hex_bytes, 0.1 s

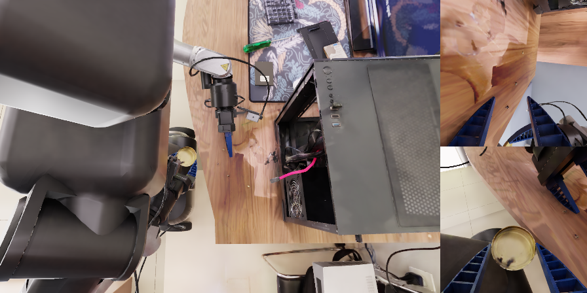R -122 794 143, 30 58 76, 93 0 -36, 68. L 30 781 171, 10 43 -90, 4 -90 -43, 48. Camera 812, 0 97 23, 100 0 0

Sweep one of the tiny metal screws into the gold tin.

7E48068148008008006F880080080080080080083E
